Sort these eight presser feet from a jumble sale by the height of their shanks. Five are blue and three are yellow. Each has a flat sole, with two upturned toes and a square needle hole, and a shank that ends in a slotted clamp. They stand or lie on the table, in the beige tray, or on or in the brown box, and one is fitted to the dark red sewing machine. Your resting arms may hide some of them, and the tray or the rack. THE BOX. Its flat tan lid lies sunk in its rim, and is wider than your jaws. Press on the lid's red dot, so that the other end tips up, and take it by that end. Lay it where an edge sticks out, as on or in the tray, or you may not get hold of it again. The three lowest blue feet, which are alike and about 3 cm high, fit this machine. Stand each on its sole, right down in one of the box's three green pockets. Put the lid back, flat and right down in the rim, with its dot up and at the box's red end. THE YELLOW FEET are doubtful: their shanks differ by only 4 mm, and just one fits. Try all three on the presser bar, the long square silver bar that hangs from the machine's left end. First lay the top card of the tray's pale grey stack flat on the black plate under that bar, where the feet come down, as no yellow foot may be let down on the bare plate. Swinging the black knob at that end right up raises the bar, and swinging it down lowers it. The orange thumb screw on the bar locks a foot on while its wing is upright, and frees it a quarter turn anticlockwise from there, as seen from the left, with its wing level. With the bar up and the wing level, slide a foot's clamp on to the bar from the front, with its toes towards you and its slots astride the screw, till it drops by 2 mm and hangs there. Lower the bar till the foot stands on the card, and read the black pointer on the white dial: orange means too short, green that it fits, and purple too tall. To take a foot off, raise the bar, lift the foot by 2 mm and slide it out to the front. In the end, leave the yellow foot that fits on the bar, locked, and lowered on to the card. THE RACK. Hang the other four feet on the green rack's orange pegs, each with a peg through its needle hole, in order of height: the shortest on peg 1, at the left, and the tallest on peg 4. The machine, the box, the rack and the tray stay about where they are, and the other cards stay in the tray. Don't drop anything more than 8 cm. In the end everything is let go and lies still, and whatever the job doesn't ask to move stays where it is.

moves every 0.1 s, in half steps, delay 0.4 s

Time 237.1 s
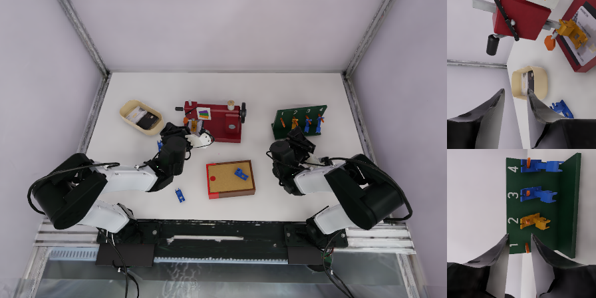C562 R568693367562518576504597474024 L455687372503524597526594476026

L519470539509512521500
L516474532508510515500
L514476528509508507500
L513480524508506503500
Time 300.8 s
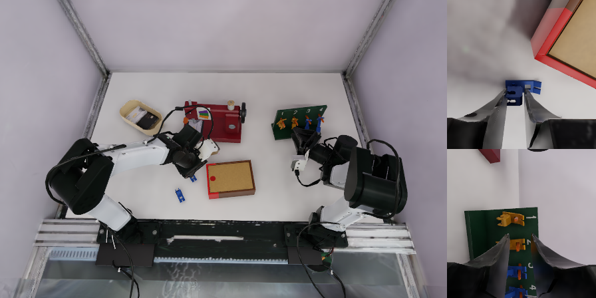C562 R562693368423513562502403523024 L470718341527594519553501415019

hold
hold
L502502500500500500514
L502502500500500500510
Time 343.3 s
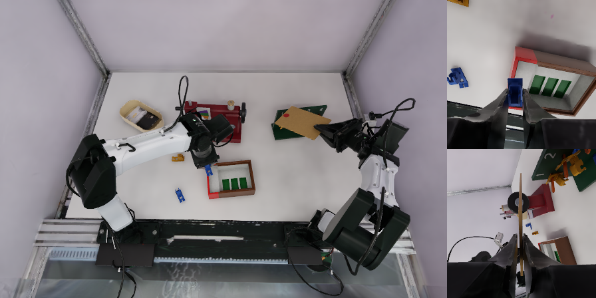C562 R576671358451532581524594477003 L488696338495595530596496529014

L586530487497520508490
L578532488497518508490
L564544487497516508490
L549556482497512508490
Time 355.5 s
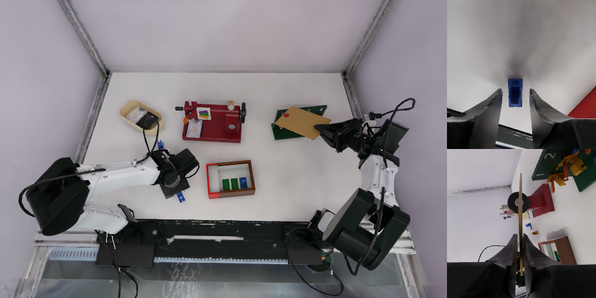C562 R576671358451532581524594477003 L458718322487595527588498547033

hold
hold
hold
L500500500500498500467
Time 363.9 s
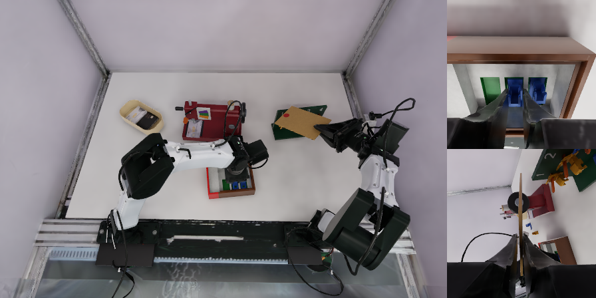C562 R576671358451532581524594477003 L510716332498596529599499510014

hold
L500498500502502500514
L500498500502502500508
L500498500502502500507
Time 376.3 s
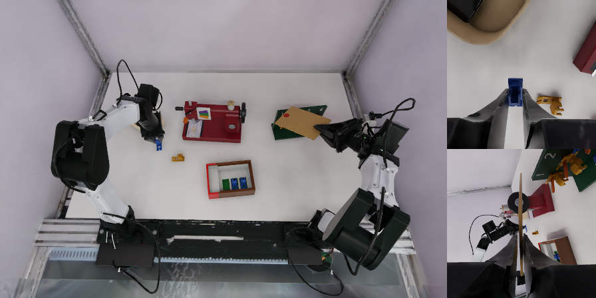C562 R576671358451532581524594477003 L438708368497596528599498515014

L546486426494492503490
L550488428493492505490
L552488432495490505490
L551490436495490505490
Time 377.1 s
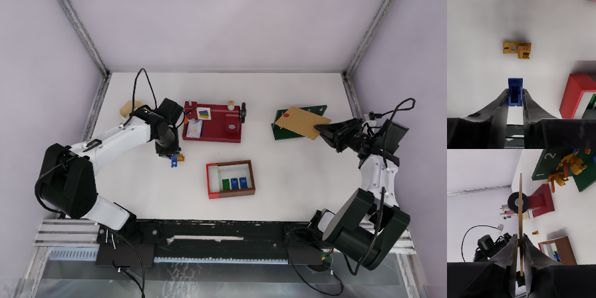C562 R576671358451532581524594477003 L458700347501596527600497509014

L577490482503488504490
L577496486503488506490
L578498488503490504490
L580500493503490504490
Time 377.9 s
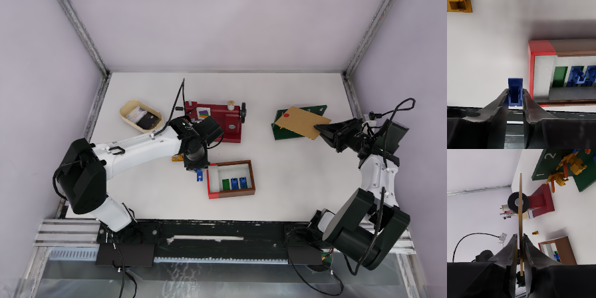C562 R576671358451532581524594477003 L482699335501597526600498507014

L556522506505492505490
L536538501505492507490
L516534502505492507490
L514538504505494505490
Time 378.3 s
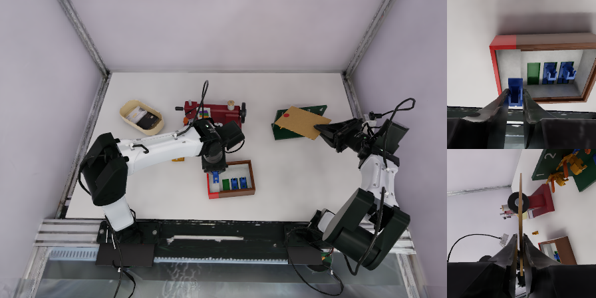C562 R576671358451532581524594477003 L497700334501596527600497506014

L510536503508494501490
L506538503508494501490
L500544498505494505490
L498542500505496505490
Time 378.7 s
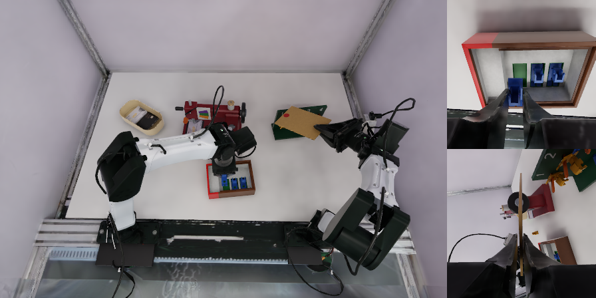C562 R576671358451532581524594477003 L500704333499596526600499507014

L500538502505496505490
L498536502505496505490
L498534500505496505490
L498536500503496504490
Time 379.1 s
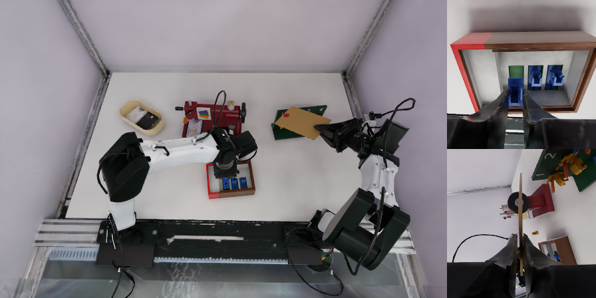C562 R576671358451532581524594477003 L502707332500596527600498508014

L496536499503496504490
L496530501503496506490
L496524503503496506490
L496520503503496504490
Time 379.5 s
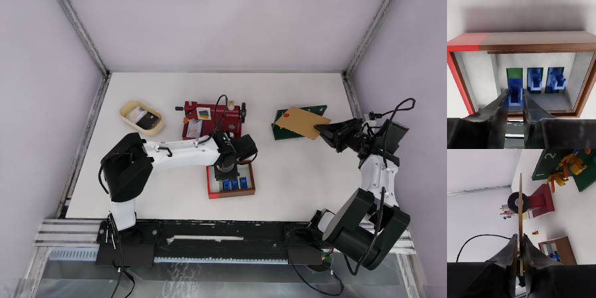C562 R576671358451532581524594477003 L502710331500596528600498508014

L496518503503496504490
L496516503503496504490
L494516503503496506490
L494514503503496506490
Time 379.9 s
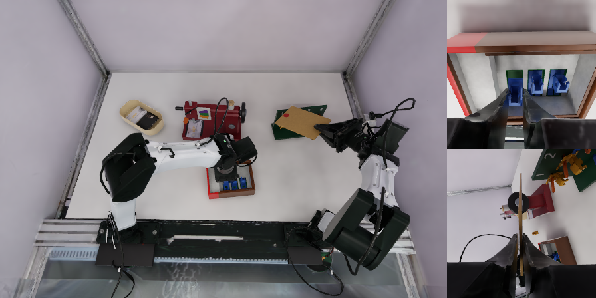C562 R576671358451532581524594477003 L502712331500596528600498508014

L494512501503496504490
L496506501
hold
hold
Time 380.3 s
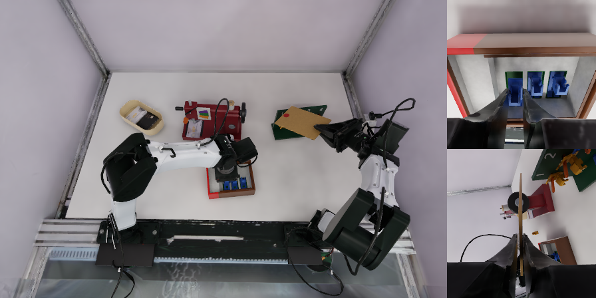C562 R576671358451532581524594477003 L502713331498596529600499509014

L502496502
hold
hold
hold
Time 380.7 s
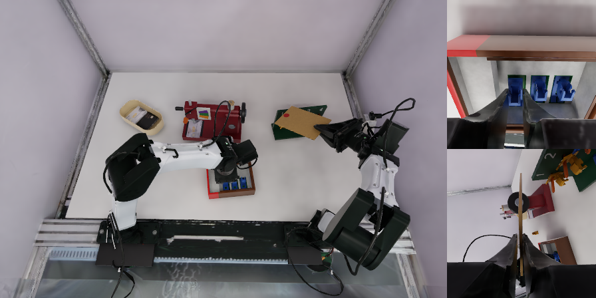C562 R576671358451532581524594477003 L501714331497595530599500510014

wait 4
L504498501
L506498503
L506502503
L506504503
L506508503
L506510503
L504512501
L502514498
L500514498
L496514497
L496514497
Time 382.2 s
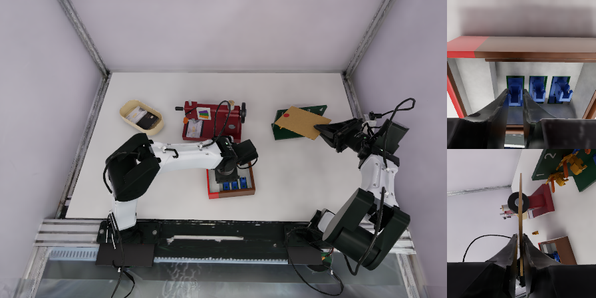C562 R576671358451532581524594477003 L502714332498595530599499510014

L494514497
L494514497
L496510497
L496510497
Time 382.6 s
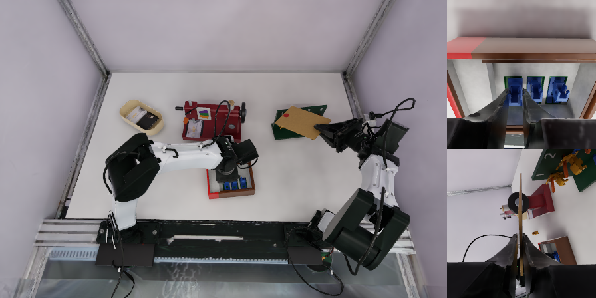C562 R576671358451532581524594477003 L502714332498595531599498510014

L496510497
L496510497
L496510497
L496510497
L496510497
L496510497
L496510497
L496510497
L494506497
L493502495
L493502495
L493504495
L493504495
L493504495
L493506495
L492508497
L494510497
L494512497
L494512497
L494512497
L494512497
L495512495
L495512495
L495512495
L494512497
L494512497
L494512497
L494512497
L495512495
L495512495
L495512495
L494506497
L495500495
L493496495
L493492495
L493492495
L493492495
L493492495
L493492495
L493492495
L494492497
L496492497
L496492497
L496492497
L496494497
L496492497
L498494498
L506492503
L506492503
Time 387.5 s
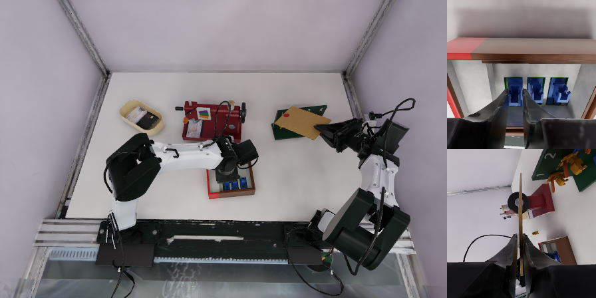C562 R576671358451532581524594477003 L502715332498595530599499510014

L506496503
L506500503
L506502503
L504506503500500498490
L504508503
L504510503500500500490
L502512500
L502514500
L502514502
L502514500
L502514500
L502514500
L502514502
L502514502
L500514500
L500514500
L500510500
L500506500
hold
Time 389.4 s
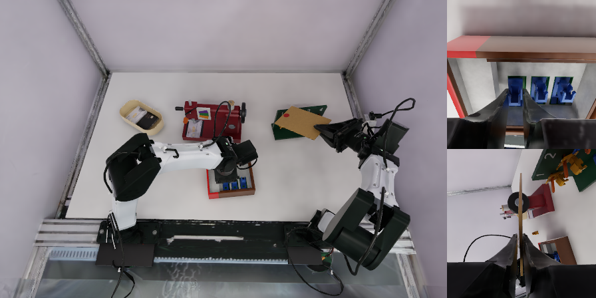C562 R576671358451532581524594477003 L501715331497595530599500510014

hold
hold
hold
hold
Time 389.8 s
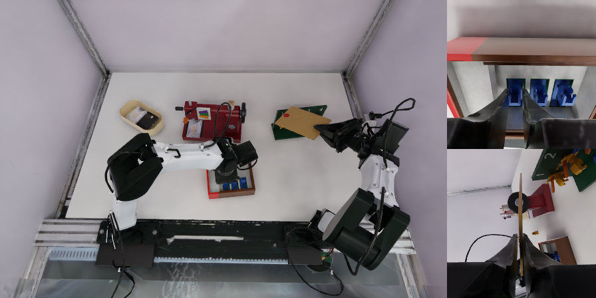C562 R576671358451532581524594477003 L501716331497595530599500510014

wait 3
L498502500498500502514
L498502500498500502508
L500492500500500502507
L504476501
L508462503
L507454505
L507444505
L507438505503500494500
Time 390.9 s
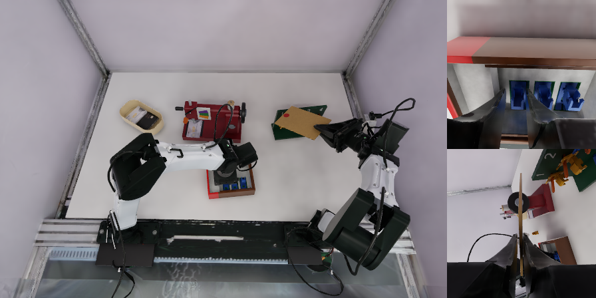C562 R576671358451532581524594477003 L500718331494596528599503510023

L509418505505508491500
L511398508508514487500
L509400509512530484495
L507408511515542480495
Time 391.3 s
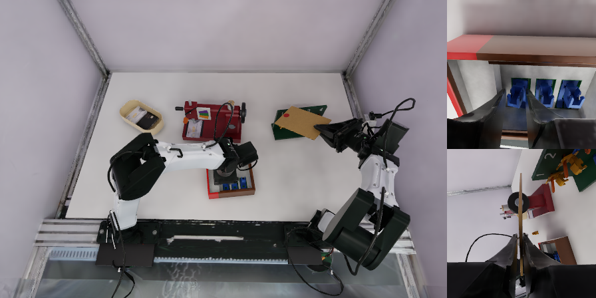C562 R576671358451532581524594477003 L499716330492596527599506510022

L504426513517550478492
L500446512519556480492
L507454511519558478489
L514452514520560474489
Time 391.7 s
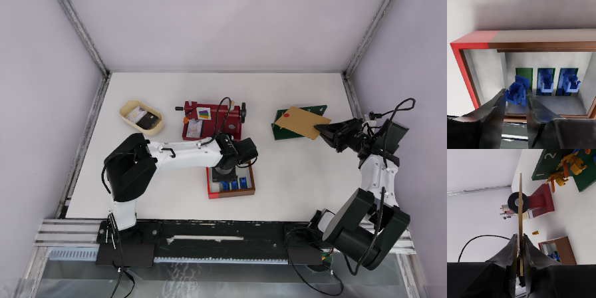C562 R576671358451532581524594477003 L499708330496596529600504501022

R477508489500488498497 L520448515520562472488
R452518479500476498497 L522444519520562470490
R430528466499466496497 L523446521520558470490
R411536458498456498497 L521448523520552470490
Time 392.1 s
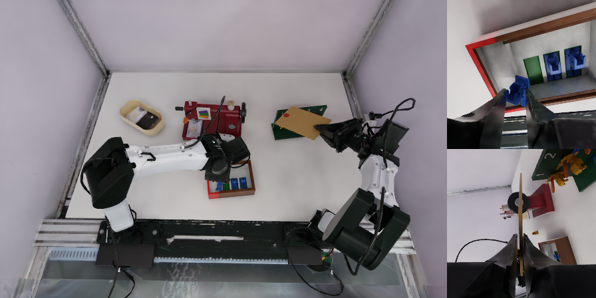C562 R576671358451532581524594477003 L494705329506595532597502475022

R415540454496458499497 L523452521518544472490
R416540450496458499497 L524452519518544472490
R416542450496456499497 L526450520518544472490
R422538453496458499497 L524450519518542472490
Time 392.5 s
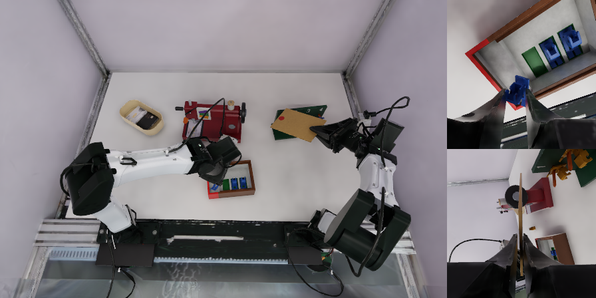C562 R569673356443534575529594480003 L493703328520593532587498450022

R418540451496458501497 L524448519518542472490
R418542449496458501497 L524448517518544472490
R422538449496460501497 L524448517518542472490
R422538451496458501497 L522448515518542472490
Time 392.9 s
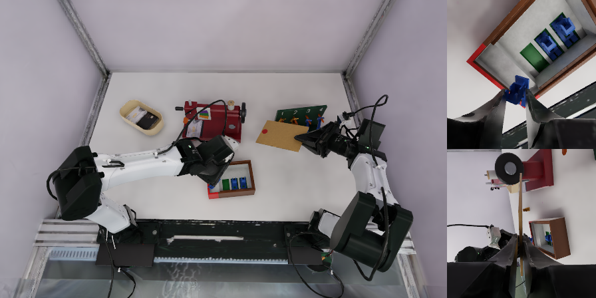C562 R558677351430536562535593486003 L492701328530591530575496434022

R422536453496458501497 L522448515520544470490
R428534454496460501497 L522448515518542470490
R426536454498460500497 L522448515518544470490
R427534458502462500497 L522446515518546470490
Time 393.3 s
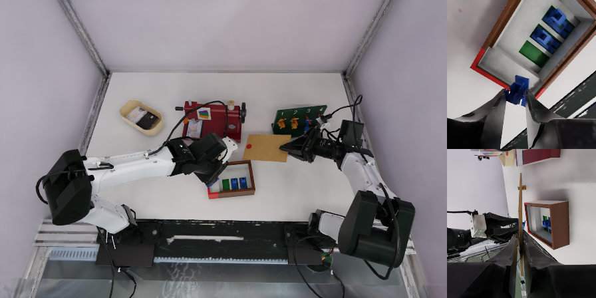C562 R546682345420537547538592492003 L491700329538589526562496422022

R432532463502464500497 L522448513518542472490
R437530471502474500497 L523448511518542472490
R448524483502486500497 L525448511518538472490
R453520490502494500497 L523450511518534472490
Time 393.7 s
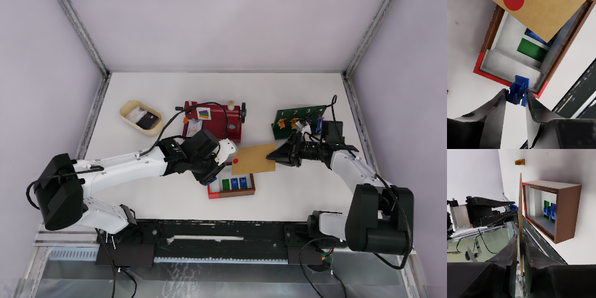C562 R534687339412539528540592498003 L490698329547586520547496412022

R460518497 L523454511516526474490
R467516504 L525456511513518476490
R473516504 L527456512511512477490
R477514503 L526458514511508477490
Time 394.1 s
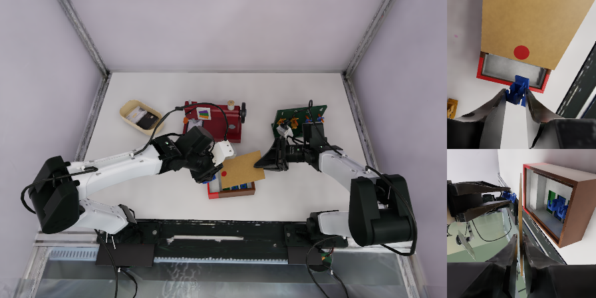C562 R525691334409538517539592504003 L489697329553584514532497405022

R484512502 L524458515511506479490
R484514502 L524458515511504479490
R484518500 L522462515509502481490
R484522498 L519470511506502485490
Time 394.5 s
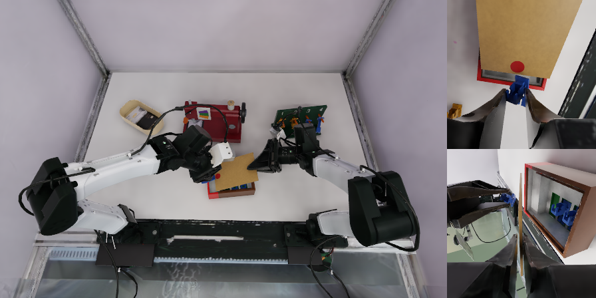C562 R521692334409538517539592505003 L489696328554583512526497403022

R488518498 L513484508503500490490
R492512501 L507492505
R496508501 L504496503
R496508499
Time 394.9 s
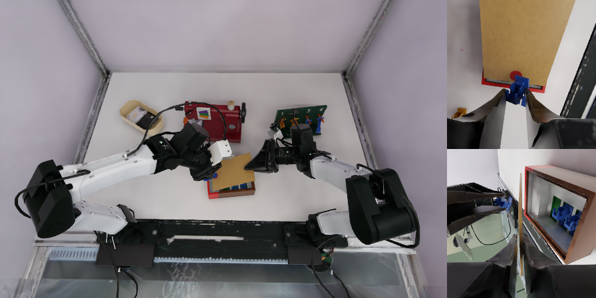C562 R519694334409538517539592504003 L491692330561578514524498403022

R496510497
R497510496
R499508496
R498506498
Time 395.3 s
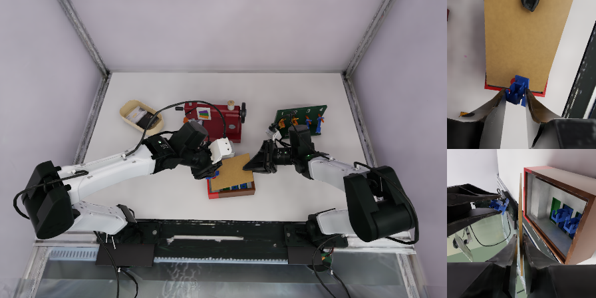C562 R518694334409538518539592505003 L492691330563577514524499403022

hold
hold
hold
hold
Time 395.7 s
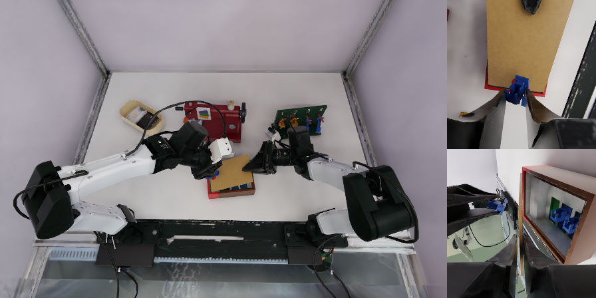C562 R518695334409539518540592503003 L492691330563577514524499403022

hold
R520492503 L482498498507496511490
R538484505 L466498495511492520490
R557474508500502500497 L444510494518486531490
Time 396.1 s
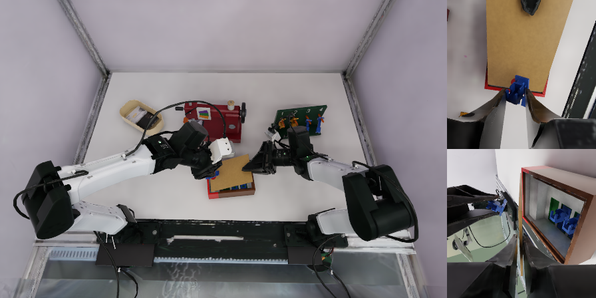C562 R518695334410539518540592503003 L492691330563577514524499403022

R569460509 L430522493523482537490
R575448516508508503497 L420540493523478541490
R578444521508516503497 L410560492522476545490
R558456506503512504497 L418562493515478540490
R557454508501516506497 L420564493515480540490
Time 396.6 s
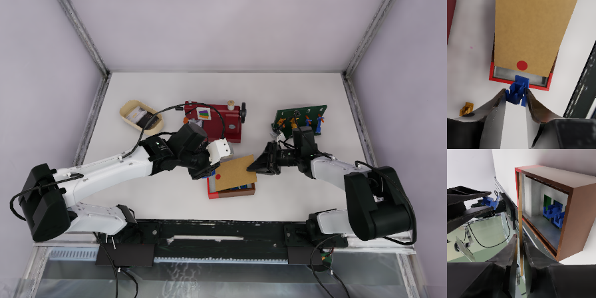C562 R524695335411541520541591499003 L488690331556580523528508404022

R560450516503520508497 L424560498517478539490
R556450518503520508497 L430556495518482535490
R563444525507526509497 L428562494517480537490
R563442527507526509497 L428564498519480535490
